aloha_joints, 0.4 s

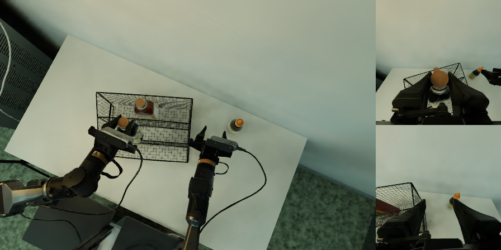R joints 12 89 -71 -14 21 15, 458 -206 281, 81 12 -57, 14 -99 0, 61. L joints -54 93 -103 51 66 -60, 359 54 413, 88 1 -48, 1 -100 -1, 32. Camera 316 -172 1250, 13 6 -99, 41 -91 0
[-0.940, 1.624, -1.793, 0.889, 1.156, -1.049, 0.32, 0.217, 1.546, -1.242, -0.243, 0.372, 0.260, 0.61]

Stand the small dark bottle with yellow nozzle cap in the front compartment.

[-0.955, 1.689, -1.941, 0.957, 1.164, -1.065, 0.00, 0.168, 1.605, -1.266, -0.166, 0.432, 0.185, 0.62]
